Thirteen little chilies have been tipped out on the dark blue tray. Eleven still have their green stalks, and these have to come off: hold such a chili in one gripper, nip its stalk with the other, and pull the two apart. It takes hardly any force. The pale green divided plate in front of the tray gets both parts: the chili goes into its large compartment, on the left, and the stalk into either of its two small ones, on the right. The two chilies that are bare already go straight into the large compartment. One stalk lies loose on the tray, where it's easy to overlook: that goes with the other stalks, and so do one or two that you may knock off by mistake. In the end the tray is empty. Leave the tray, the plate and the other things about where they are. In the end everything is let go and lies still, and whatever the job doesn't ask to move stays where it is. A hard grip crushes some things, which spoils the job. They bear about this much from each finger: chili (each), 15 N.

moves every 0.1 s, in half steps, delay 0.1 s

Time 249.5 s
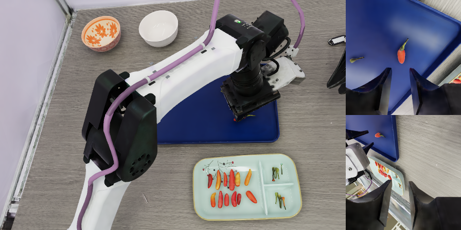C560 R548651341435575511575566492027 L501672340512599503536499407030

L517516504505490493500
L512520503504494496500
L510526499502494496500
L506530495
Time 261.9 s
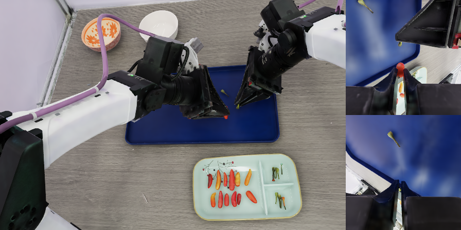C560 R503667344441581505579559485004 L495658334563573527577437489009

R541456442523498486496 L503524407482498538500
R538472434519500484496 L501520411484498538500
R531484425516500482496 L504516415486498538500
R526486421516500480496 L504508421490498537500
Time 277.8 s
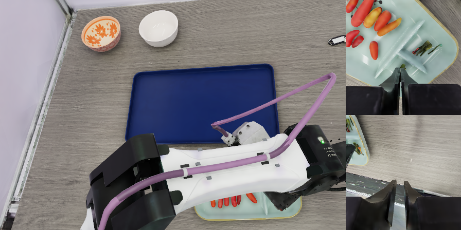C560 R553654289474595519595528491013 L514673294478594525577501564002

L505498491
L503498494
L502498496
hold
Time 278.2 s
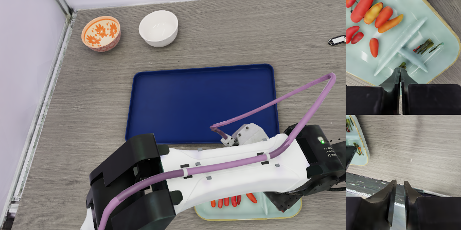C560 R553654289474595519595528491013 L514673293479595522576501565002

hold
L498496502
L496496504
L496496504
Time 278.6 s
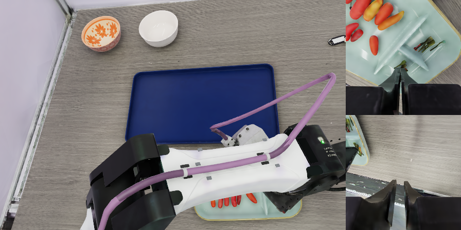C560 R553654289474595519595528491013 L515673292480596521576501565002

L496496504
L496496504
L496498504
L496498504
L496498504
L498498502
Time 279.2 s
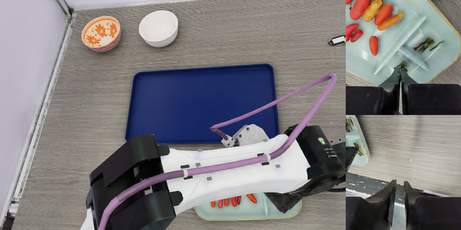C560 R553654289474595519595528491013 L515673293480595522576501565002

hold
hold
hold
L498498498498500500514
L498498498498500500510
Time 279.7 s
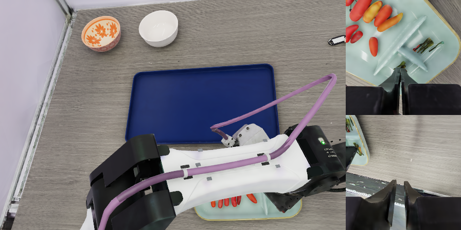C560 R553654289474595519595528491013 L515673293480595523576501565003

L498498498498500500509
hold
L496474500
L492450501
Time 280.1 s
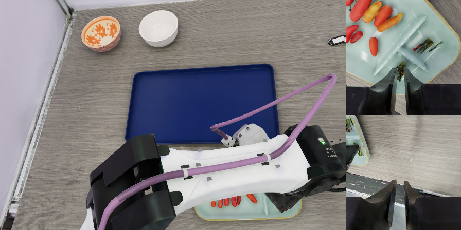C560 R553654289474595519595528491013 L514673293479595523576501565013

L475428507
L461410514
L457412514
L436434522
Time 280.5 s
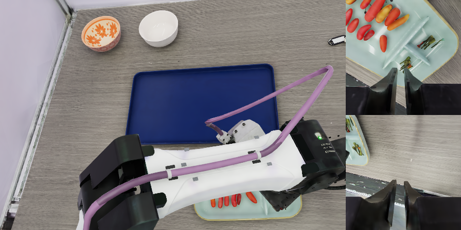C560 R553654289474595519595528491013 L512665293480595523577501564013

L414464526
L406488525497500508500
L410488529
L417482530
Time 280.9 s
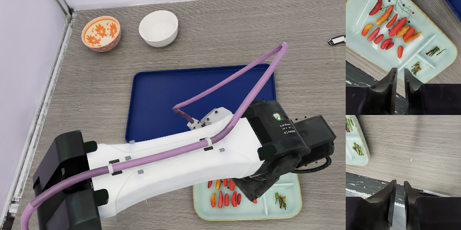C560 R553654289474595519595528491013 L498658296478595522576503565013

L425482531
L427482535
L427484537504502496500
L429488535
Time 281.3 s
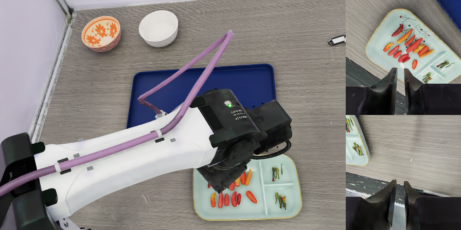C560 R553654289474595519595528491013 L485655299478595521576503565013

L427486535
L425486537504504498500
L429488535
L425488535
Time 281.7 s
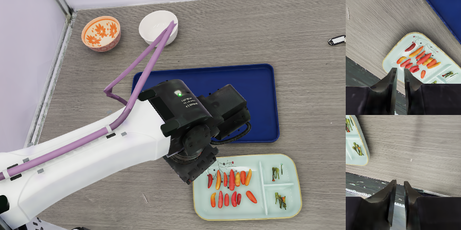C560 R553654289474595519595528491013 L472652302478595520575503566013

L423488536504504498500
L427490533
L423488534504504500500
L425488535504506500500
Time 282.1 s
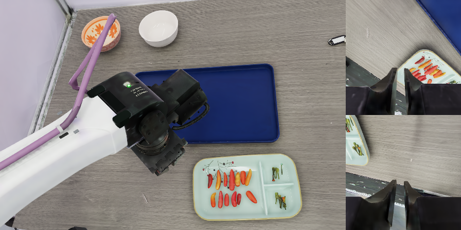C560 R553654289474595519595528491013 L459649306479596521575502567013

L427492533502506500500
L423492534502508500500
L425492533502508500500
L431492533502508500500
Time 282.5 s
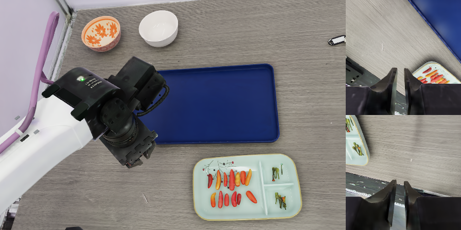C560 R553654289474595519595528491013 L446647309478595521574502567013

L454496527502508498500
L466502523502510498500
L472508523502508496500
L472508523502506496500
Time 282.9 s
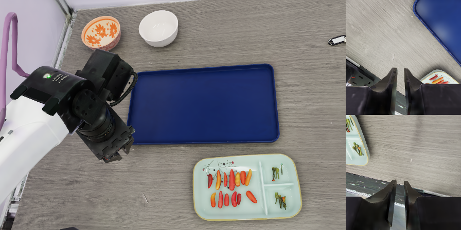C560 R553654289474595519595528491013 L438645311477595521575504566013

L476506524503504494500
L484506524503506494500
L488506523505504493500
L490506523505504493500
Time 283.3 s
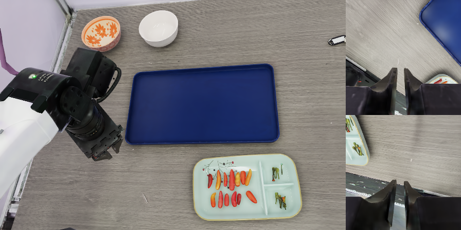C560 R553654289474595519595528491013 L433646312477595520576505565013

L490506523505502493500
L490506523505502493500
L494506523505502493500
L500506520505502493500
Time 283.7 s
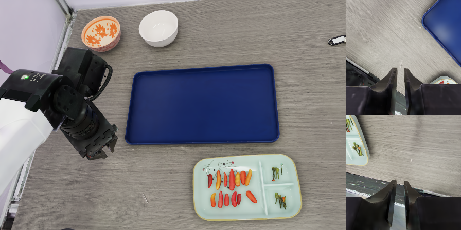C560 R553654289474595519595528491013 L430646313477595520576505565013

L504504520505502493500
L506504520505500493500
L506504520505500493500
L506504520505498493500
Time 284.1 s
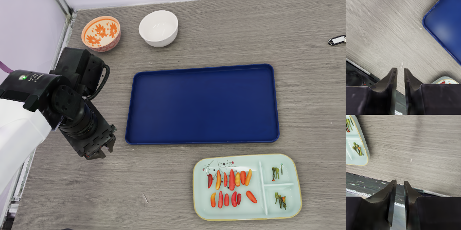C560 R553654289474595519595528491013 L430646313478595520577504564013

L506504516504498496500
L505504512
L503504506
L502504502
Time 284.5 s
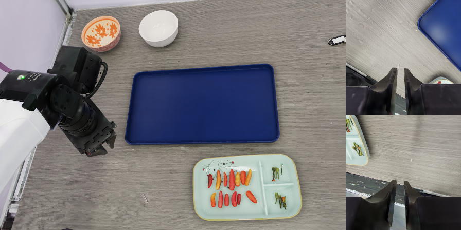C560 R553654289474595519595528491013 L431646315480595523577501564013

hold
hold
hold
hold
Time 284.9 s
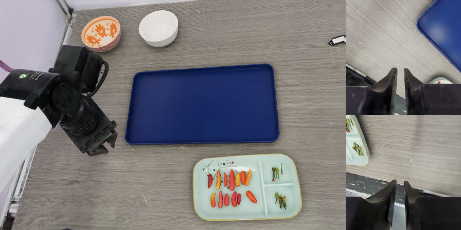C560 R553654289474595519595528491013 L431647315480595522577501564013

hold
hold
hold
hold
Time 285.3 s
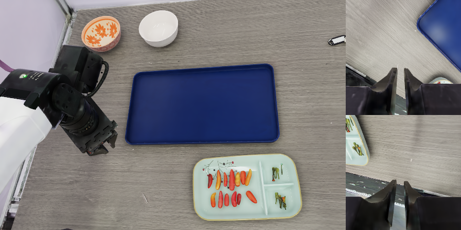C560 R553654289474595519595528491013 L431647315480595522577501564013

hold
hold
hold
hold
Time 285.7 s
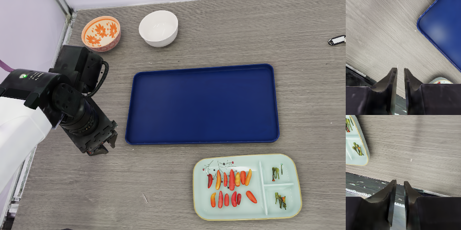C560 R553654289474595519595528491013 L431647315480595522577501564013

hold
hold
hold
hold
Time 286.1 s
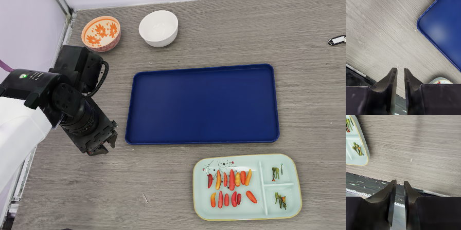C560 R553654289474595519595528491013 L431647315480595522577501564013

done
